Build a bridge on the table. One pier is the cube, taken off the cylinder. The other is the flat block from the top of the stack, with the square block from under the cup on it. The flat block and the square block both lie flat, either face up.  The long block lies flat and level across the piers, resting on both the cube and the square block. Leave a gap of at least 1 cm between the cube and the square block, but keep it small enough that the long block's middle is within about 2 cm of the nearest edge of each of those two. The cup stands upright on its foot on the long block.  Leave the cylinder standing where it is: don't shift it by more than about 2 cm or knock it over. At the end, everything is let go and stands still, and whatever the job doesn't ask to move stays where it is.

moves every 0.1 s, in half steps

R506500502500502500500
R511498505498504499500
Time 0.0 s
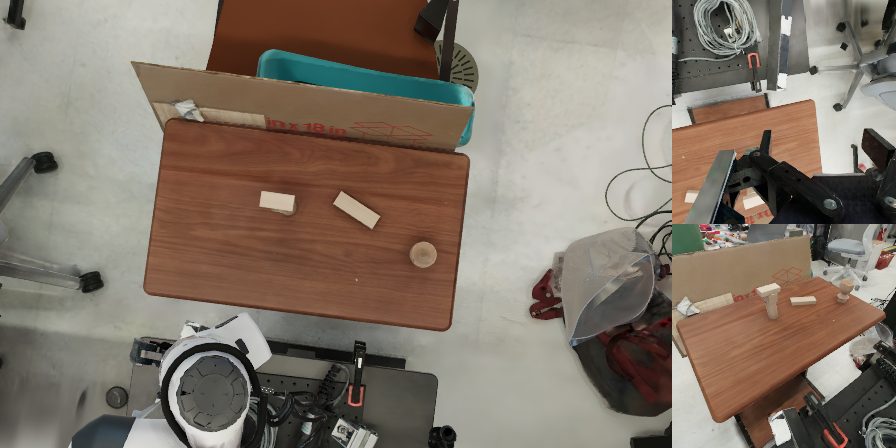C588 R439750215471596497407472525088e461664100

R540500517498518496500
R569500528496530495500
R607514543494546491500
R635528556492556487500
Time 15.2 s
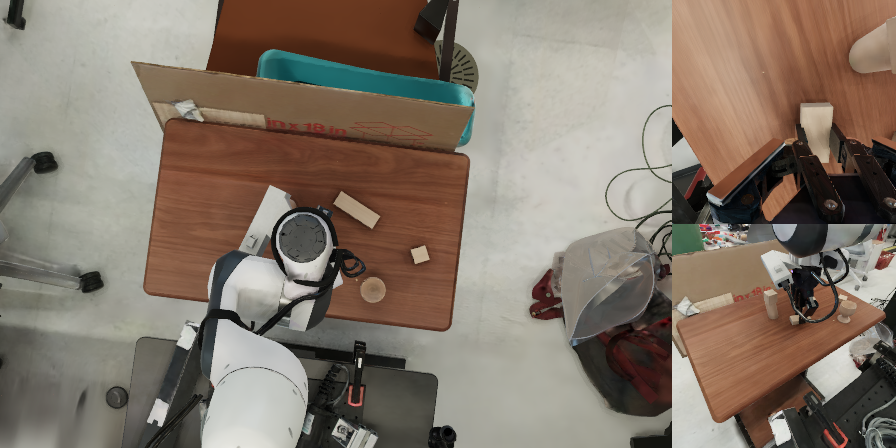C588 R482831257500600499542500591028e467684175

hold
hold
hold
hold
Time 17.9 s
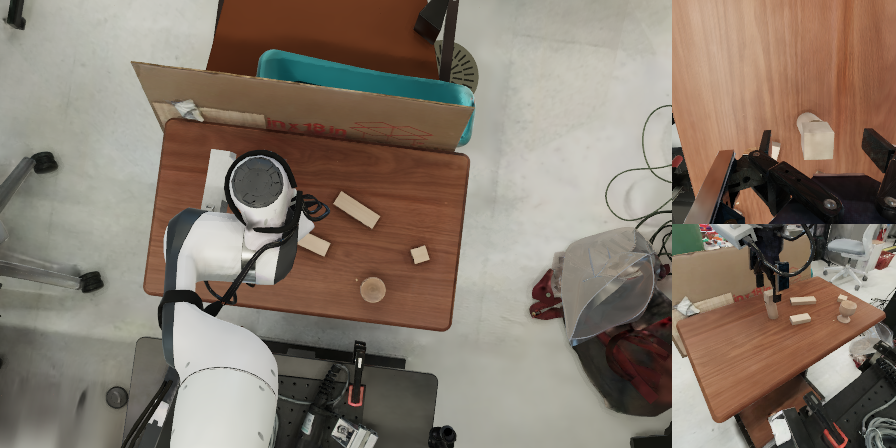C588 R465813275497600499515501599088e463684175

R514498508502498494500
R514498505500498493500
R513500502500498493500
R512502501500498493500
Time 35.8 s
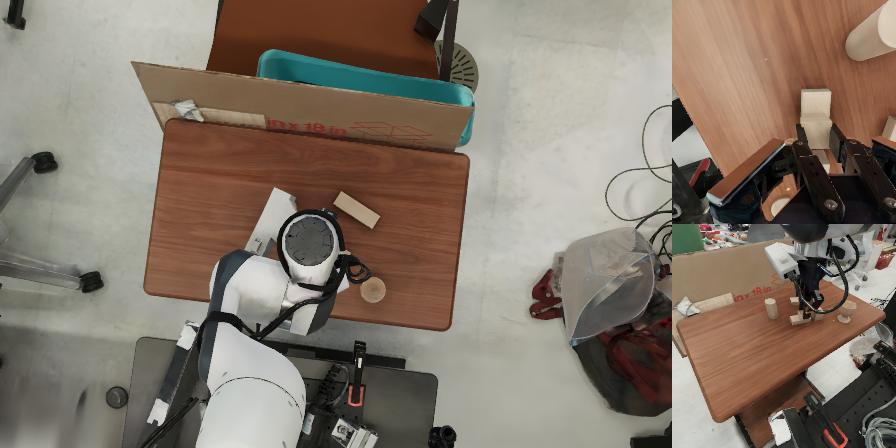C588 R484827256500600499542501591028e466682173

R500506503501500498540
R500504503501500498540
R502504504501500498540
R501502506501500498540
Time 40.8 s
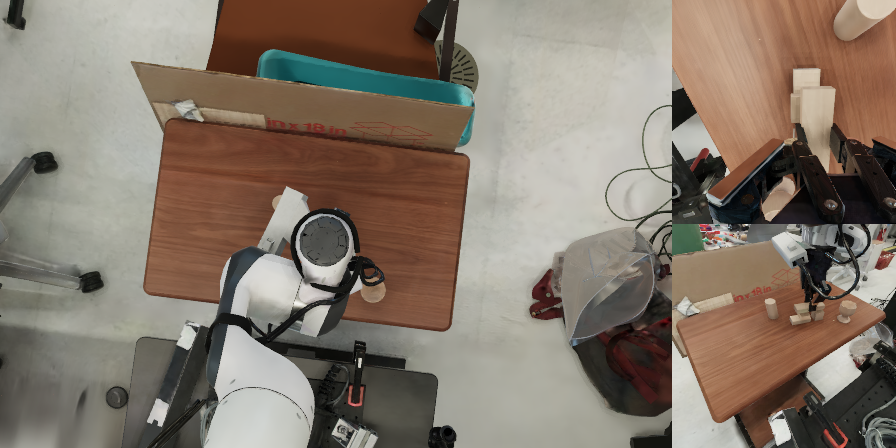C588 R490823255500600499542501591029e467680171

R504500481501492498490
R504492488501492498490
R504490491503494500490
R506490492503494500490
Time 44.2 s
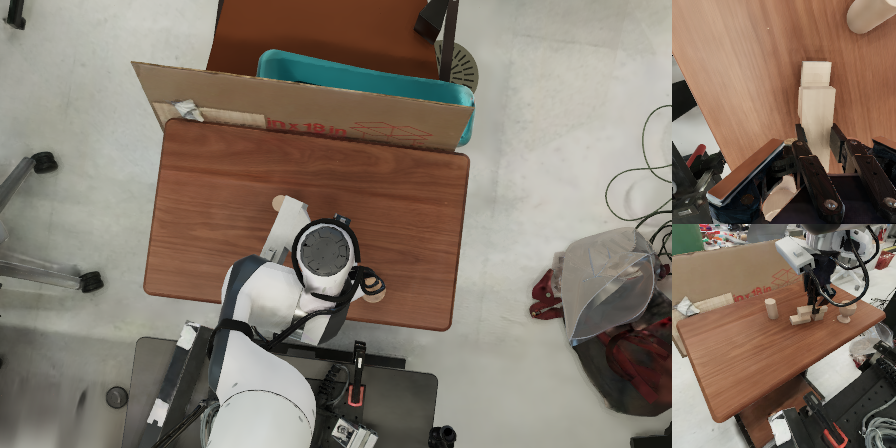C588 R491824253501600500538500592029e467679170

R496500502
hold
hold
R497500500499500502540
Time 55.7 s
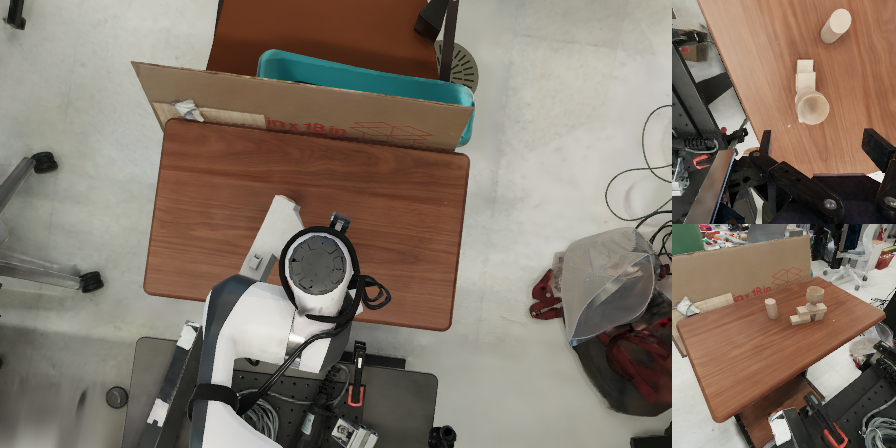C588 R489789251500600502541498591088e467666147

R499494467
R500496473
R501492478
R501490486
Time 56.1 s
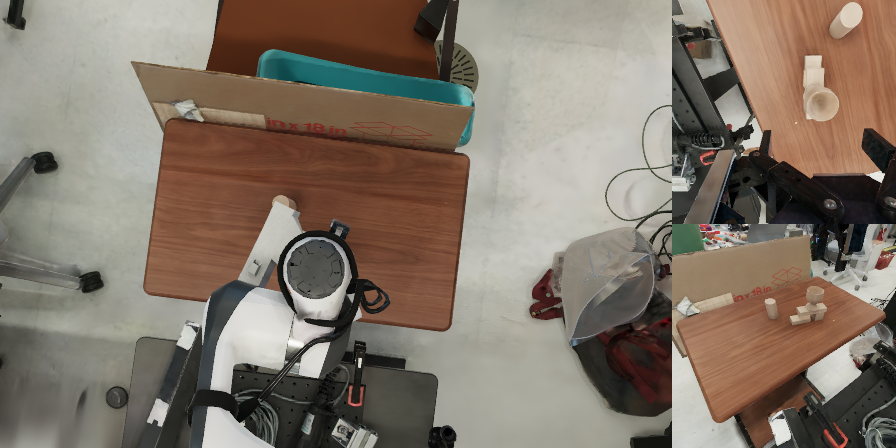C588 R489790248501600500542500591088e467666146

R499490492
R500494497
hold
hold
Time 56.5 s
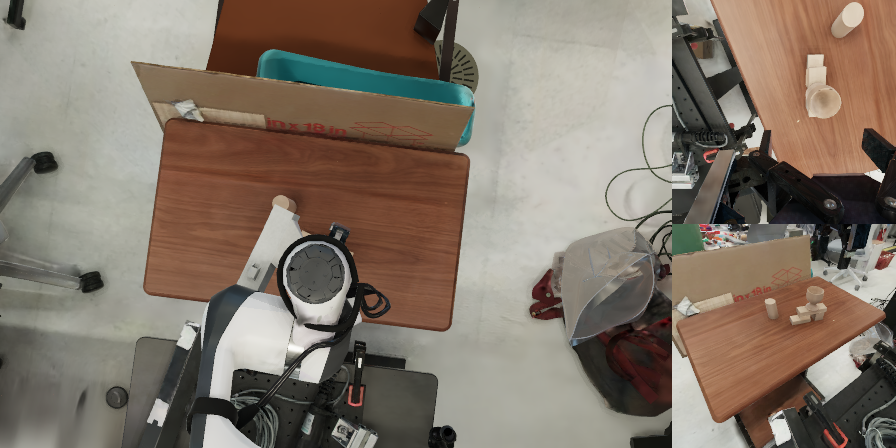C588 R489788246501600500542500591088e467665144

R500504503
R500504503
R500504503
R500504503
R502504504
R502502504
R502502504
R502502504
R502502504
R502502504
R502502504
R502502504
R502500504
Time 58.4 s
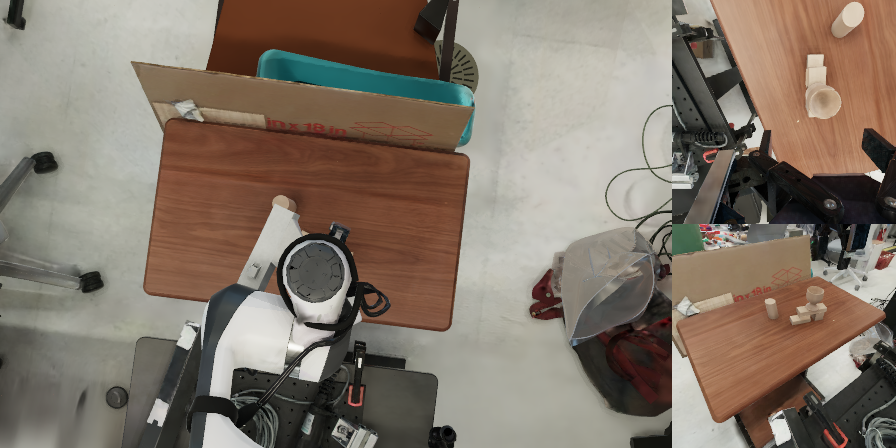C588 R489788247501600499542500591088e467665144

hold
hold
hold
hold
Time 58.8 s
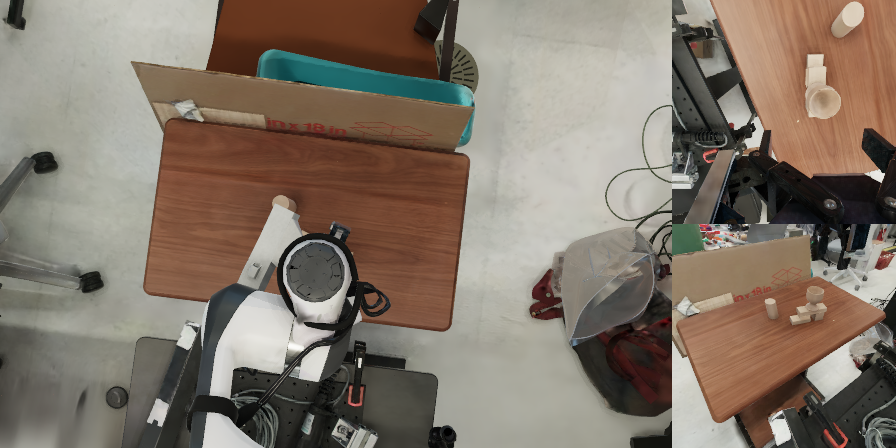C588 R489788247501600499542500591088e467665144

hold
hold
hold
hold
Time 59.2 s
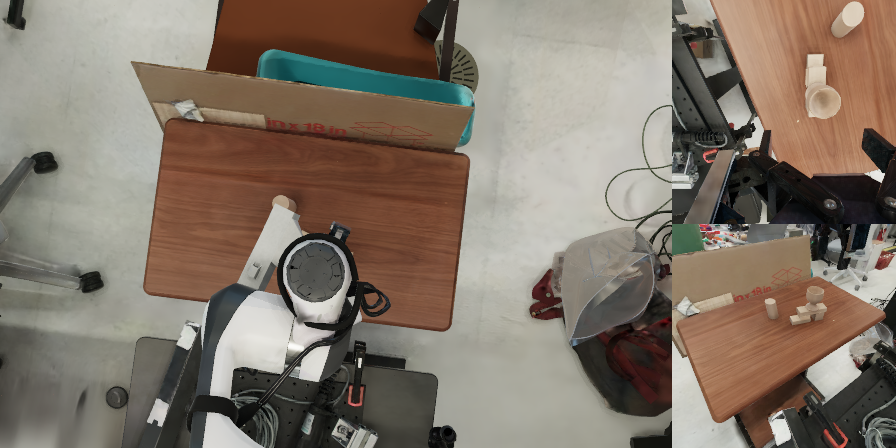C588 R489788247501600499542500591088e467665144

hold
hold
hold
hold
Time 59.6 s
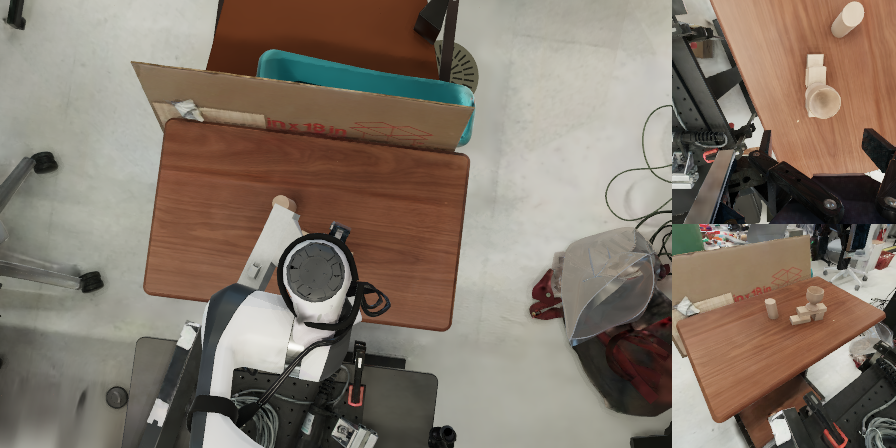C588 R489788247501600499542500591088e467665144

done
